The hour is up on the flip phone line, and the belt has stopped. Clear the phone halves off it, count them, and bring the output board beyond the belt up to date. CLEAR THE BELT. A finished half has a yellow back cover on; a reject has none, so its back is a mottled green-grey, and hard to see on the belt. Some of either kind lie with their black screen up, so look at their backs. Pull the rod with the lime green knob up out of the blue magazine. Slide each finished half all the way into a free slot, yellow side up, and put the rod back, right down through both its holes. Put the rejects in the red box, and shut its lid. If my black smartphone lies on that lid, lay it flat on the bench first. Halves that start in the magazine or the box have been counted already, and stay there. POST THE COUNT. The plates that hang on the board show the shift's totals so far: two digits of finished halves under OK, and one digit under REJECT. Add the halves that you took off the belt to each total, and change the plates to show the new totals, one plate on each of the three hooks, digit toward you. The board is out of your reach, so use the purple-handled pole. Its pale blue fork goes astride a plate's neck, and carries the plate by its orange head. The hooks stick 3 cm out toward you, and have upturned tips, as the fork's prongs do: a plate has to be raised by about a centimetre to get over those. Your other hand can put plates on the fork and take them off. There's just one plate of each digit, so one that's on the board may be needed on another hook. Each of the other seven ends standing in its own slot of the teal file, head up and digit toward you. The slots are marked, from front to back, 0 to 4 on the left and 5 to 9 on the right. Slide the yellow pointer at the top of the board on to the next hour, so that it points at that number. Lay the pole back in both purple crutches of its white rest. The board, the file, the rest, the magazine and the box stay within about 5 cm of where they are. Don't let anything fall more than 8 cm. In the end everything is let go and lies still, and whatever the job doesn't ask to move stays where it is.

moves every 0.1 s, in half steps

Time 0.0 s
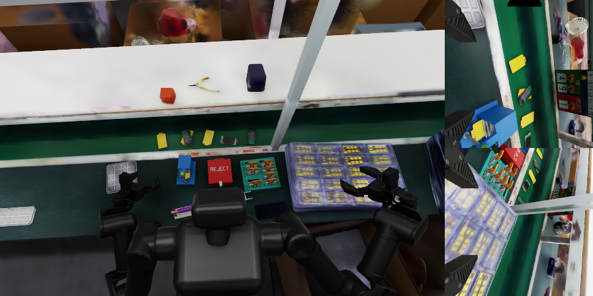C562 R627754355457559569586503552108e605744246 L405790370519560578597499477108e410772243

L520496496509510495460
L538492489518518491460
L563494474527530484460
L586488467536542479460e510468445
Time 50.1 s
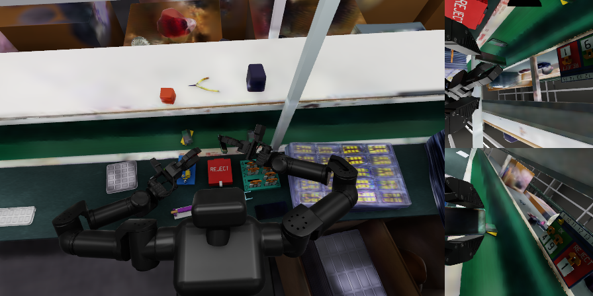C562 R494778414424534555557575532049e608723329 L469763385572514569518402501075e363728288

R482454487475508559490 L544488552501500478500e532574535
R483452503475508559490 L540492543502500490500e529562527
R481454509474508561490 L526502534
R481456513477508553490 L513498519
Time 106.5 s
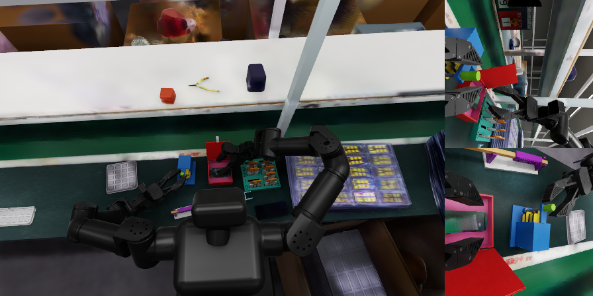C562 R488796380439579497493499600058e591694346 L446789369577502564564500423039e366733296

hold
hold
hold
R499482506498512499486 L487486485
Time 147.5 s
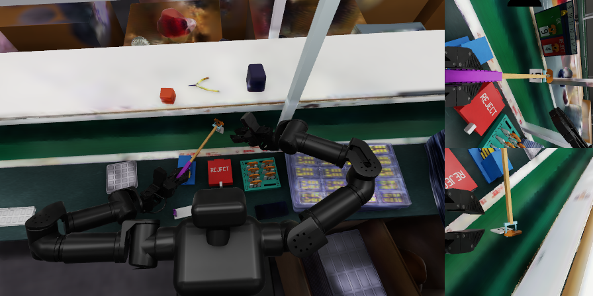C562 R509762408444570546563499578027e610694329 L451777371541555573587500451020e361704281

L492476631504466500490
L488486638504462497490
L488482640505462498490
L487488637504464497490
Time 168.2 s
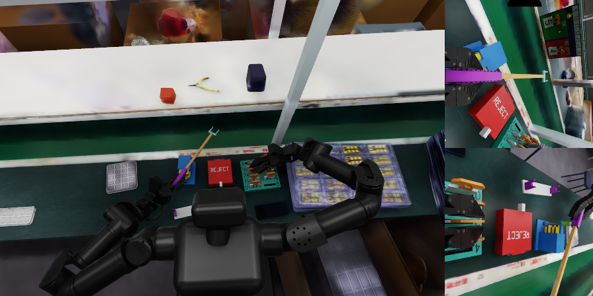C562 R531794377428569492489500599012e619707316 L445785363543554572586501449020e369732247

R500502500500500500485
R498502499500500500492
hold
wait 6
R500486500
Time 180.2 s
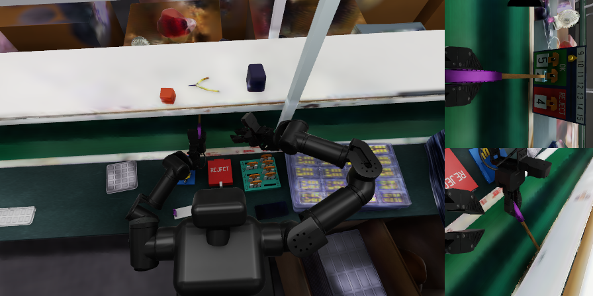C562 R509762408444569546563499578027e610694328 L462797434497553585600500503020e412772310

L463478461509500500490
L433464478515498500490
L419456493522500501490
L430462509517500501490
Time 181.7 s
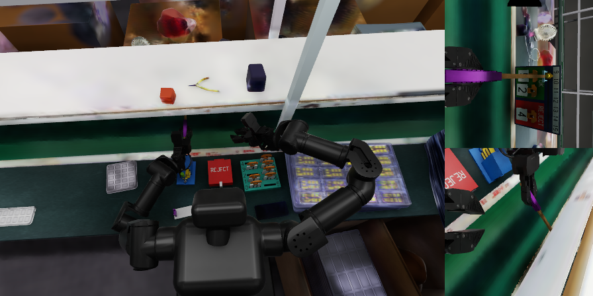C562 R509762408444569546563499578027e610694328 L444788434497540592600500503020e400770301

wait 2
L500498509
L500498515
L499500522
L499504526
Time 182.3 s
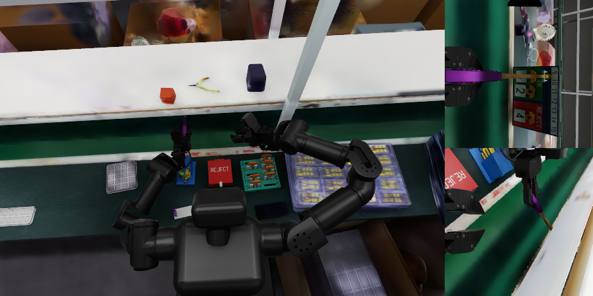C562 R509762408444569546563499578027e610694328 L444787438497539592600500503020e401770303

L503504526
L504502524
L516502514
L524504505
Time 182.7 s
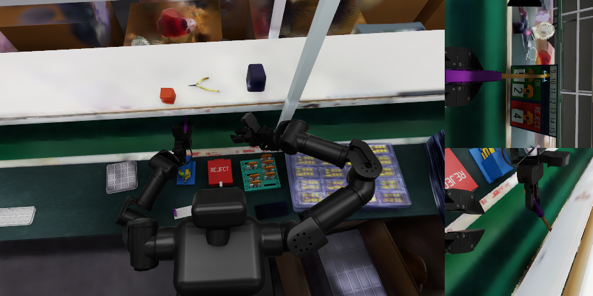C562 R509762408444569546563499578027e610694328 L446787442497539592600500503020e404770307

L530506501
L529506500
L529506500
L525504498
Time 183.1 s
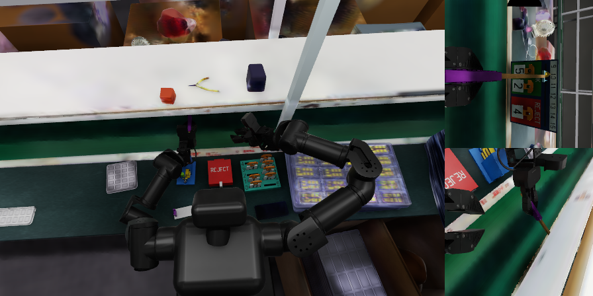C562 R509762408444569546563499578027e610694328 L451787442497539592600500504020e407771308

L516504499e516508499
L508506497e511506496
L504504497
L503504499
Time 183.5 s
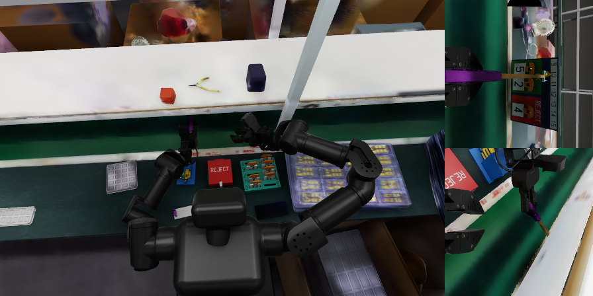C562 R509762408444569546563499578027e611695327 L452787442497539592600500503020e408771308

L503504499
L501504498
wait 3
R524498496502502501500 L498502490
R547496493503502504500 L493502481
R586494487506504507500 L493500464
R611492484507506510500 L495498449
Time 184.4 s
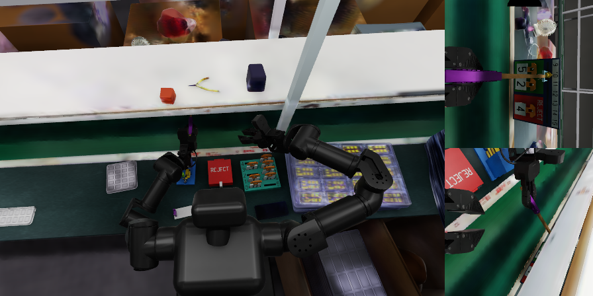C562 R521760406442566548564499577027e618698317 L452788436497540592600500503020e405772304

R611494484505508509500 L499496440500502500490
R597494486504508506500 L500492438500506500490
R565494488502504505500 L500476425499520502490
R545496494503504504500 L500464410498532504490
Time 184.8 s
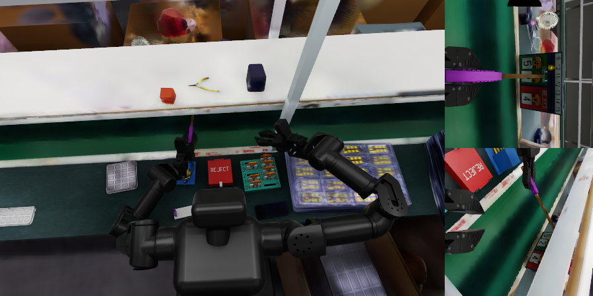C562 R538759404442562552566500575027e625705301 L453786421508541591600500491020e396770294

R521498499 L497454403498536504490e413458431
R505498498 L499456398498538504490e416446430
L496454396498538504490
L495454398497538505490
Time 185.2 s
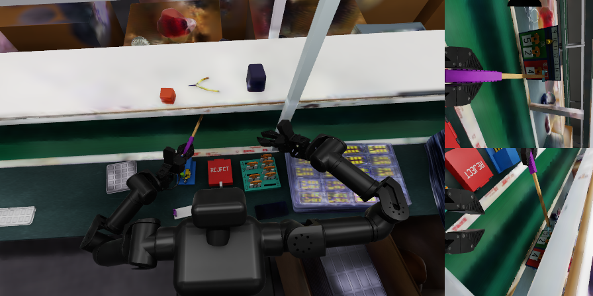C562 R540759403442562553567500574027e625706299 L454777400533544583593501463020e377756280

L497460397497540505490
L498466395497540505490
L497484393497540505490e467420420
L498494391496542505490e497466408
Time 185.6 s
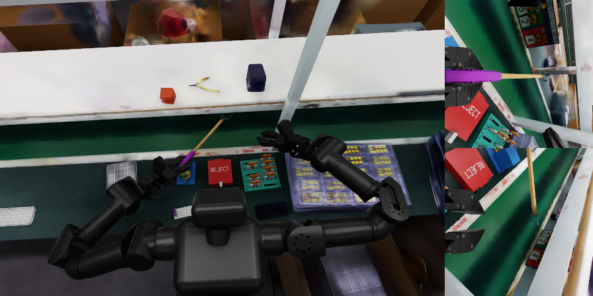C562 R540759403442562553567500574027e625706299 L455771377557547568576502435020e366737266

L492510390494540504490
L492516395497538505490
L495526394496538505490
L497526393494540504490
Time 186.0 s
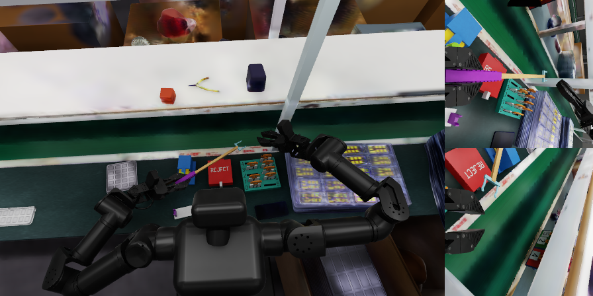C562 R540759403442562553567500574027e625706299 L455775353574550545551502414020e369735249

L496528395494540504490
L496528396496538503490
L497540417496530503490
L497552435495524502490
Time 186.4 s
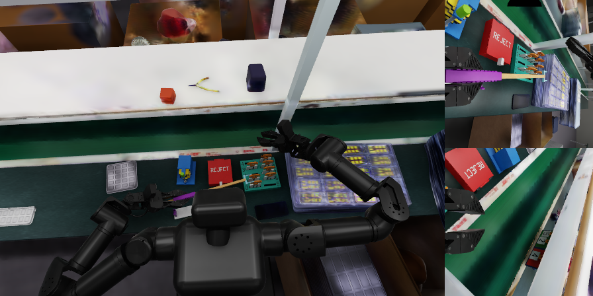C562 R540759403442562553567500574027e625706299 L455780335581553525529502404020e371731243

L499568460496514500490
L500578482e498514514
L498580495e497522521
L500576500
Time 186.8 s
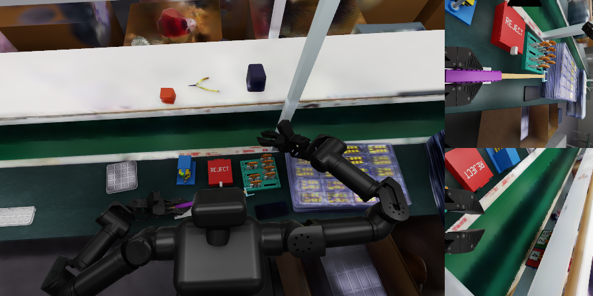C562 R540759403442562553567500574027e625706299 L455797330582553519522500403020e370733246

L500562500
L500546500
L501522503
L501506503
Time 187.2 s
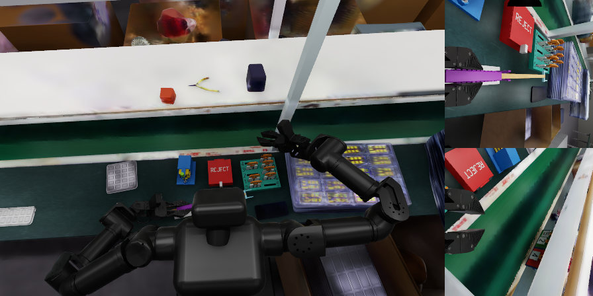C562 R540759403442562553567500574027e625706299 L455804330582553519522499403020e369735249

hold
hold
L499508502
L499516502
L499522502
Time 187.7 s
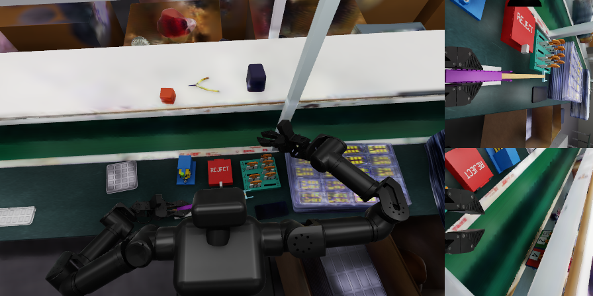C562 R540759403442562553567500574027e625706299 L455806330582553519522500403020e369736250

L499522502
L500520500
L500518500
L499510502500500500522
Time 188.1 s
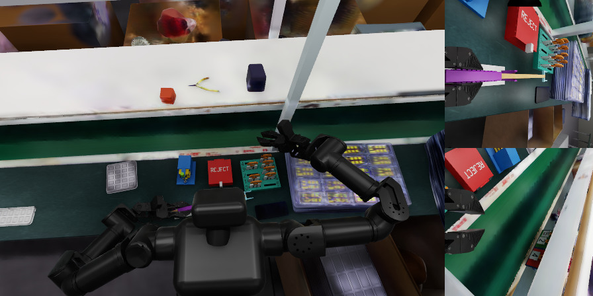C562 R540759403442562553567500574027e625706299 L455810330582553519522500403021e369737251

L499504502500500500522
L499502502500500500519
L498504499500498500508
L498504499
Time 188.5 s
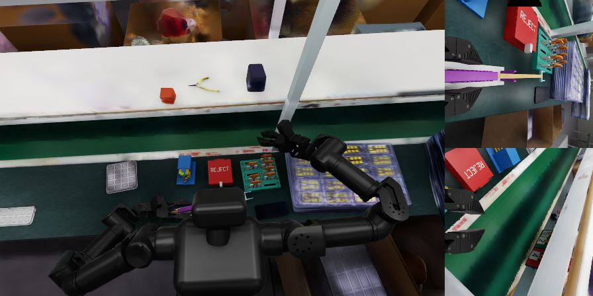C562 R540759403442562553567500574027e625706299 L455810330583553519522500403041e369738252

L498504499
L497502501
hold
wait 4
R500500500500500500540 L494480499
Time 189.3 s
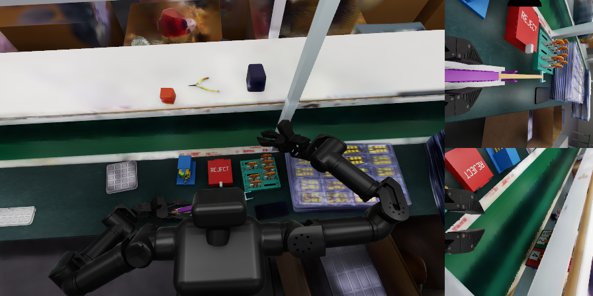C562 R540759403442562553567500574032e625706299 L454809330582553520523500403041e370737250

R500500500500500500540 L487458499
R500500500500500500540 L481420493
R500500500500500500540 L475396493
R500500500500500500534 L480398495501502503540
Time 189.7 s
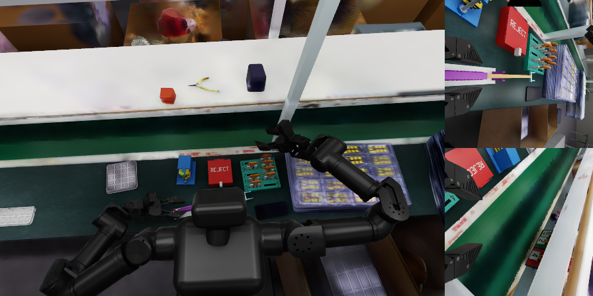C562 R540759403442562553567500574077e625706299 L451796329583553519523499403041e370731244

R500500500500500500522 L490410498501502503540
R500500500500500500510 L498434499502502501540
L500458500502500501531e510502483
L501480498500500500519e507506490
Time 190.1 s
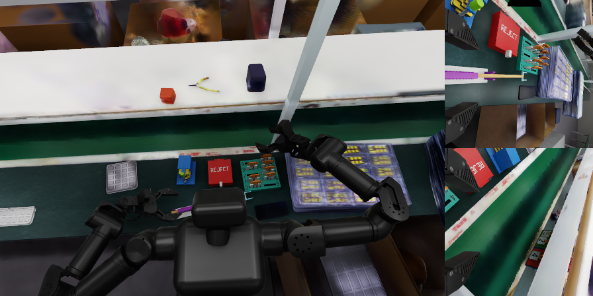C562 R540759403442562553567500574099e625706299 L449782329582554519523499403093e372729238

L503490499501500498510
L503496499
hold
hold
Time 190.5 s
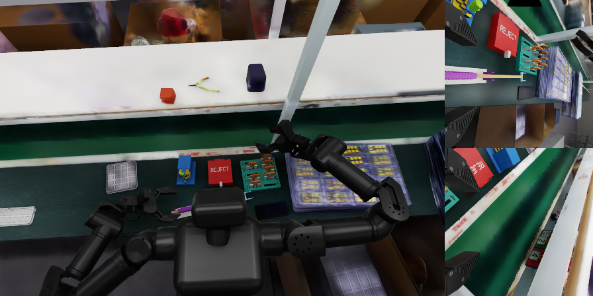C562 R540759403442562553567500574099e625706299 L449781329582554520524500403099e373729238

hold
hold
hold
hold
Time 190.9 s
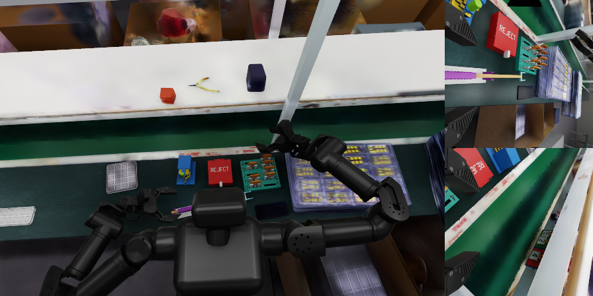C562 R540759403442562553567500574099e625706299 L449781329582554519523500403099e373729238

hold
hold
hold
hold
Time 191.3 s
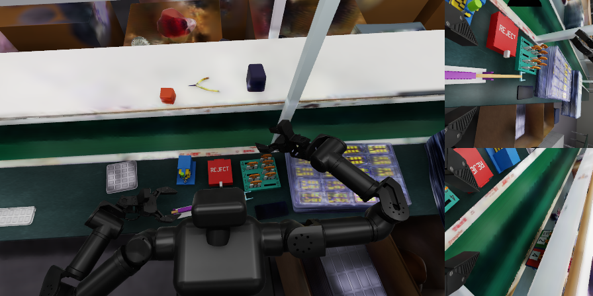C562 R540759403442562553567500574099e625706299 L449781329582553519523500403099e373729238

hold
hold
hold
hold
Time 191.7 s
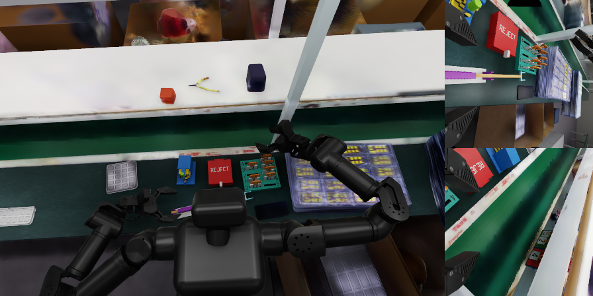C562 R540759403442562553567500574099e625706299 L449781329582553519523500403099e373729238

done
